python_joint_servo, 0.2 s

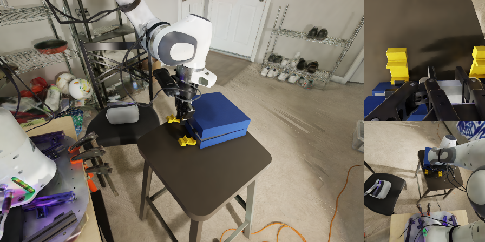R joints -18 20 13 -128 -6 138 11, 506 -40 7, -14 1 -99, 17 99 -2, 31. Camera 223 -494 441, 41 65 -64, 86 -52 3
arm.servo_j([-0.308, 0.345, 0.229, -2.235, -0.105, 2.416, 0.186])
arm.gripper.move(0.031)

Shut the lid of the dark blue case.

arm.servo_j([-0.311, 0.370, 0.230, -2.209, -0.111, 2.420, 0.159])
arm.gripper.move(0.000)
